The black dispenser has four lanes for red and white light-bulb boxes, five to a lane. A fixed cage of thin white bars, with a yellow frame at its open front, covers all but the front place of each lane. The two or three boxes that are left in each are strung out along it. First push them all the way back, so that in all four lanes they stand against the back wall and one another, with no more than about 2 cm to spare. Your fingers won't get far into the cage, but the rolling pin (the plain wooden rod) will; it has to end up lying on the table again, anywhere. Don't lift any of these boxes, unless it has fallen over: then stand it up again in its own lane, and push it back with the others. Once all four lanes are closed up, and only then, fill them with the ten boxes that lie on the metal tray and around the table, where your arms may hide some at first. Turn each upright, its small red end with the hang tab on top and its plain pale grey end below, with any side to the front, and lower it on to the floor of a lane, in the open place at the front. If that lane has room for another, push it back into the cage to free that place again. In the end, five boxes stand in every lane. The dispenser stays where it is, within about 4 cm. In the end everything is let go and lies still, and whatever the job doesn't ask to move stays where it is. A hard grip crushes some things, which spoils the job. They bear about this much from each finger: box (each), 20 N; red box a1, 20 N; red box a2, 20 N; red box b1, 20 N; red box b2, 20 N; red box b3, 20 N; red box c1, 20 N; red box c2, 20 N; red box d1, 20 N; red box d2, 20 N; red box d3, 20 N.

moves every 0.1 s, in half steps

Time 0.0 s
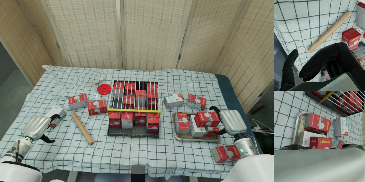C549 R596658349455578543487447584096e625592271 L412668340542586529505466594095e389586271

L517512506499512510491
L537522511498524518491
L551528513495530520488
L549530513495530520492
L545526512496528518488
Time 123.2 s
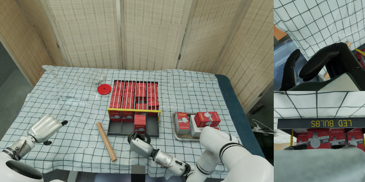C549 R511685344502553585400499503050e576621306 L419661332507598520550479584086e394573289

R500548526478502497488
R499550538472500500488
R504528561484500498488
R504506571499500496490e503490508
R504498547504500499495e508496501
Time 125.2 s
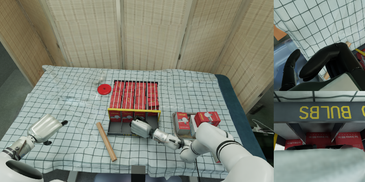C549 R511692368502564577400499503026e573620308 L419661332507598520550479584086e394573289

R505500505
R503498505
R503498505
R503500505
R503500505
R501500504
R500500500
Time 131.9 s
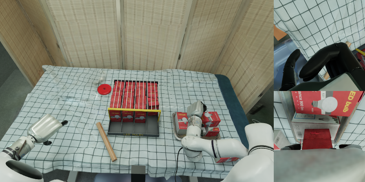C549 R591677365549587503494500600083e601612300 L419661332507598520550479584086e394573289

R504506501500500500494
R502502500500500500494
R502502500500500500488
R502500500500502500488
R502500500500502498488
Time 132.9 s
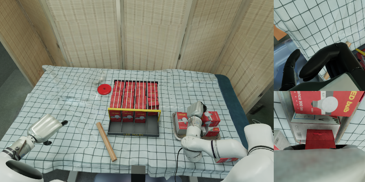C549 R592678365550587503494499600056e601613300 L419661332507598520550479584086e394573289

R500500500500500500494
R500500500500500500494
R500500500500500500494
R500500500500500500504
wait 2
R500470500499500506500
R500440500500500512500
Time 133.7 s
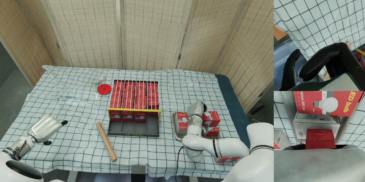C549 R591675365547588503494500600056e603610299 L419661332507598520550479584086e394573289

R502434500503500525500
R501448496501498535500
R499458492499496538500
R499460490499496538500
R496466485501494538500
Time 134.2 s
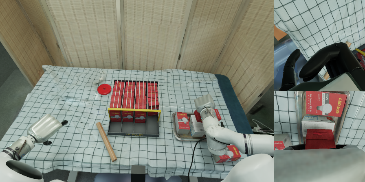C549 R590663363516599504492497600056e617595291 L419661332507598520550479584086e394573289

R494470483501494536500
R491474481499494536500
R487474480499494536500
R479478479501494536500
R475482478501494536500
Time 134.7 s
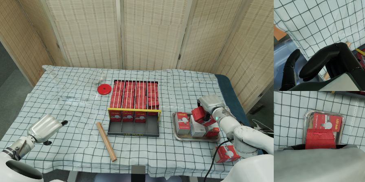C549 R585657358480598504489494599056e626584275 L419661332507598520550479584086e394573289

R465488477501494536500
R461490476501496536500
R449494477503496539500
R440498480503498539500
R434504483503500537500e491554462
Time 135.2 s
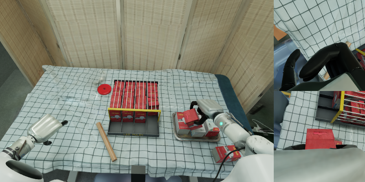C549 R572655353448585505490488599056e626589260 L419661332507598520550479584086e394573289

R431508486503500535500
R447510489503498525500
R447512493501502522500
R438514497501504524500
R428518496502502527500
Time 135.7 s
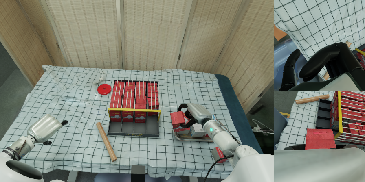C549 R556658351430571507494484599056e621604255 L419661332507598520550479584086e394573289

R432524499503502525500
R429528500501504524500
R429528502499504524500e448568495
R451516501500502516500e467540502
R455522506500502512500
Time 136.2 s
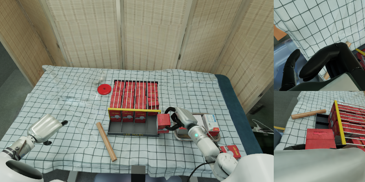C549 R542664351418557509499483599056e610620252 L419661332507598520550479584086e394573289

R446530513500504514500
R440534510498504518500
R459522506498502512500
R482524514
R495526522
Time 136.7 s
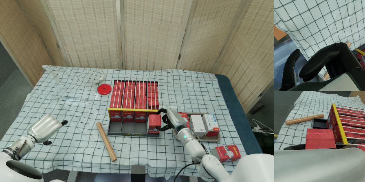C549 R533671354414549511503484599056e600629251 L419661332507598520550479584086e394573289

R499522518e497506522
R497518508e501502518
R500522502
R500522500
R498516500
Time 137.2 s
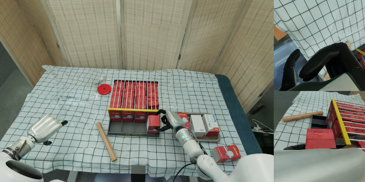C549 R532675355414549510503484599056e598631253 L419661332507598520550479584086e394573289

R500514500e512496518
R500514500e519492525
R502518500
R504512503
R502506502
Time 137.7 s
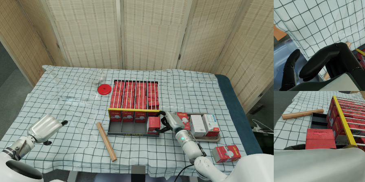C549 R532678356414549510503484599056e599630256 L419661332507598520550479584086e394573289

Re507496511
Re507496509
hold
hold
hold
hold
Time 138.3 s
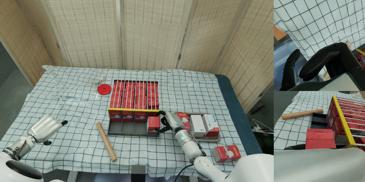C549 R532678356414549511503484599056e600630257 L419661332507598520550479584086e394573289

R500500500500500500515
R500500500500500500515
R500500500500500500506
hold
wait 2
R507476495
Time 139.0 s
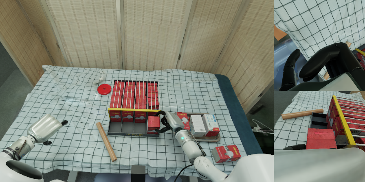C549 R533678356414550510503484599060e601629257 L419661332507598520550479584086e394573289

R516452490
R523444479505496491506
R530452470511490479506
R528470461512486471508e546454486
R528484457515486466507e539458483
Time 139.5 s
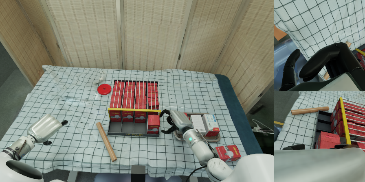C549 R538668349423563508492477597065e609621253 L419661332507598520550479584086e394573289

R521500452515486466509
R517512452513486465508
R507526452513486465510
R502534456515488468508
R495548461515488468510
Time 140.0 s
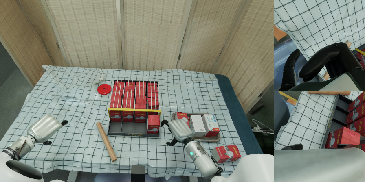C549 R541674337445583510472470591075e611618248 L419661332507598520550479584086e394573289

R490552468515486466508
R485554480515484468509
R483556490514484470508
R483554504517484468506
R480552513517484468500
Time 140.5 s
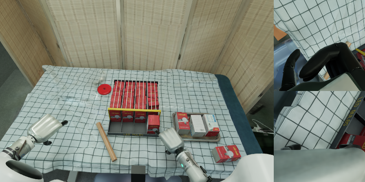C549 R539687334467593515452470583083e607623250 L419661332507598520550479584086e394573289

R482546530516486470500
R484544540516486474500
R490522557510492485500
R495504564503498496500
R498496544e498502540
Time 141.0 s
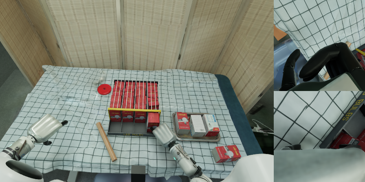C549 R536695346482596522441472576083e602629261 L419661332507598520550479584086e394573289

R499500536e500500540
R501500538
R503498539
R500500530
R497502524
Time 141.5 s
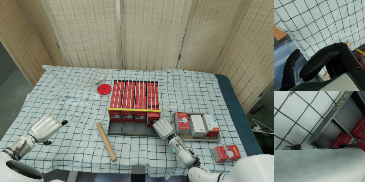C549 R537695354483596522441472575083e601628268 L419661332507598520550479584086e394573289

R497500520
R498500516
R498500514e501496524
R498500514e500496526
R500500514
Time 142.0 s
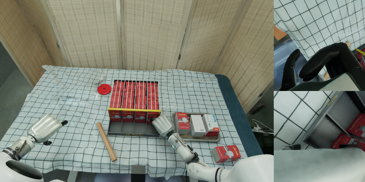C549 R536695358482596521440472575083e601628273 L419661332507598520550479584086e394573289

R502500514
R501500510
R499500504
hold
hold
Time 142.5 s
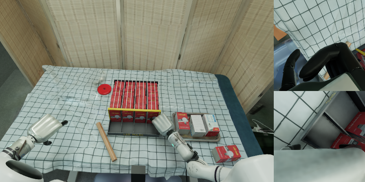C549 R536695359482596522440472575083e601628273 L419661332507598520550479584086e394573289

R513488478500508502500
R527476453497514506500
R521476450497512508500
R537478467495520509500
R556474477494528513500
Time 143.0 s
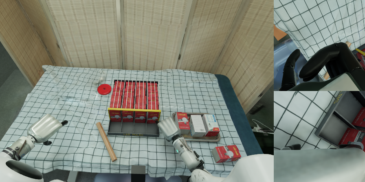C549 R544690351480596521452472583083e604627262 L419661332507598520550479584087e394573289

R544480486494522511500e512490469
R546482490495524509500e508490473
R554478489494530513500
R539484493497522510500
R541484496497522510496
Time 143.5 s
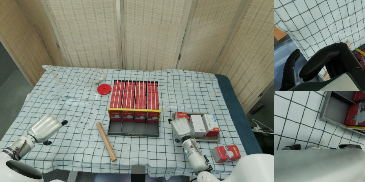C549 R556686349477595522474472593083e605625253 L419661332507598520550479584087e394573289

R551480497494530513500
R564478501494538515500
R560480502496538518500
R558482504496538516500e491506493
R556484506496538516500e494506503
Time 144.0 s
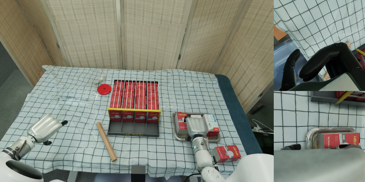C549 R572682349473593525508476597083e603626248 L419661332507598520550479584087e394573289

R552484507498538516500
R550486507498536514500
R530490504499522510500
R524492503499520510500e503502519
R528494504499522510500e505504525
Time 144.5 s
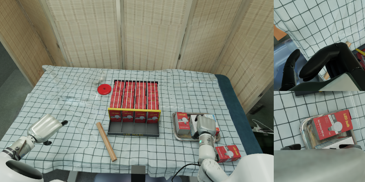C549 R582680350471591530532480593083e600628249 L419661332507598520550479584087e394573289

R530492504499522508500
R518494502499514506500
R510494503501510506495
R512494504501512504495e507498521
R512496502501512504500e510498528
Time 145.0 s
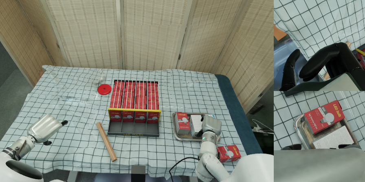C549 R588679351471589534548483586080e600629253 L419661332507598520550479584087e394573289

R512496502499510504500
R514498500499510504500
R512496502499510504500
R506498503499508504500e507496521
Re509494519
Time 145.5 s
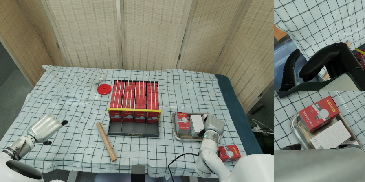C549 R591679351471589536555485582080e601629257 L419661332507598520550479584087e394573289

hold
hold
hold
R510496497503514505500
R525494497507528509500
R533494496507536509500
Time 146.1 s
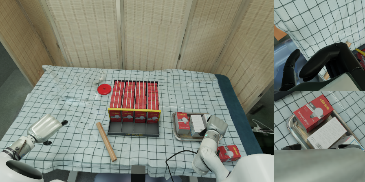C549 R594678351473587542566485574080e598631258 L419661332507598520550479584087e394573289

R533496496505538509500e485510538
R529496498507536511500e493504550
R531496496505536509500
R531496494505536509500
R527498494505536509500e484504544
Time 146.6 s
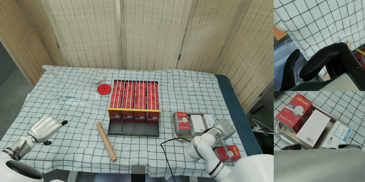C549 R602677350480582553585488551080e593634265 L419661332507598520550479584087e394573289

R527502494505538509495e493498553
R529500494503536506495
R525502495505536509500
R521506497505536511500
R514510498505536511500e489490553
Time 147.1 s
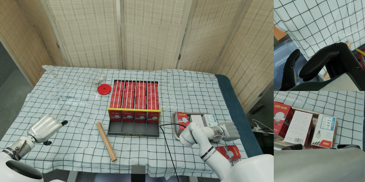C549 R609678349493578562598495517075e588634277 L419661332507598520550479584087e394573289

R510512499505536511500e492484557
R509522509501526506500
R504534517503518506500
R494530511501508504500
R497526510e505486525
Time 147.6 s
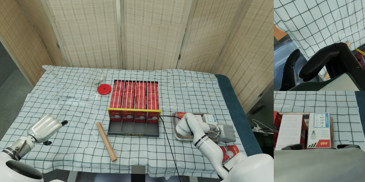C549 R610684351500576565600501499075e584633286 L419661332507598520550479584087e394573289

R498526512e510484528
R503520510
R501516510
R499514508
R497512506e507486519
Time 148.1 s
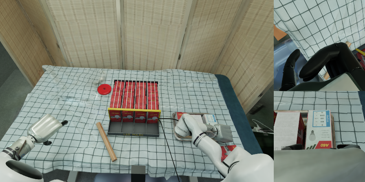C549 R610689353501576565600500499075e585631290 L419661332507598520550479584087e394573289

R497512506e511482524
R501510506
R501510508
R499508506
R498504502500500500494
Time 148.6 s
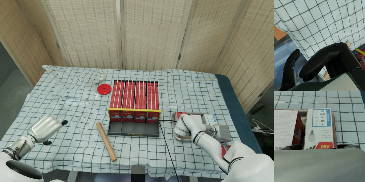C549 R610691354501576565600500499074e585629293 L419661332507598520550479584087e394573289

R498502500500500500494e505492511
R498500502500500500488e507490511
R502496500498500500488
R502496500500500500488
R500500500500500500488
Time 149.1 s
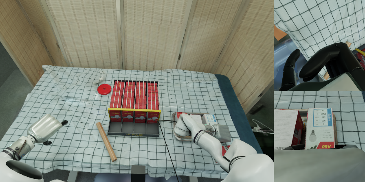C549 R610691354500576564600500499057e586628294 L419661332507598520550479584087e394573289

R500500500500500500488
R500500500500500500494
R500500500500500500494
R500500500500500500494
R500500500500500500504
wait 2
R493466505500496500500
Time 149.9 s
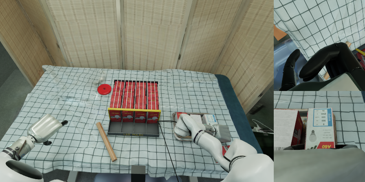C549 R610691354500577564600500500057e587627294 L419661332507598520550479584087e394573289

R488432511500492498500
R478408527503478494500
R464404539501468494500
R457404545501462492500e532456531
R454408542499462492500e528452534
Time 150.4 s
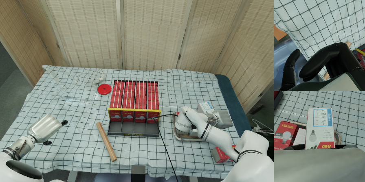C549 R601669362488578562597496524057e594620299 L419661332507598520550479584087e394573289

R452414538497462490500
R450418538497462490500
R449426533495462489500
R447430533498462488500
R446436529496464485500
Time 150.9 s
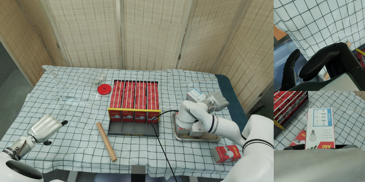C549 R588650370477582552582488555057e596609306 L419661332507598520550479584087e394573289

R444442525496464485500
R443450520496464485500
R441454518494464483500
R440460514495466481500
R438464512497466481500e483480520
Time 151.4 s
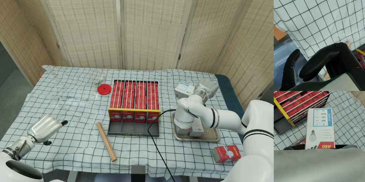C549 R575640374476588541562481577057e595600313 L419661332507598520550479584087e394573289

R437472505497466481500e481484518
R433474503497466481500
R434480499497466477500
R434484497497466477500
R432486493497466477500
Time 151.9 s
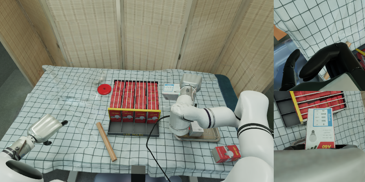C549 R559634374484594530532476592057e589595318 L419661332507598520550479584087e394573289

R433488491499466478500
R433492487499466478500
R431494484499466478500
R430498482501466478500
R430502480501466478500
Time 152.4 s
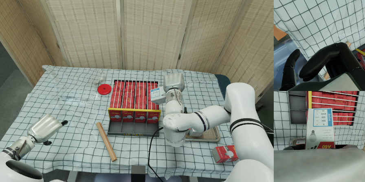C549 R542632370497596526496473596057e580591322 L419661332507598520550479584087e394573289

R430504478501466478500
R431504476501466480500
R431506476503466480500
R433508476503466478500
R433512474503464478500
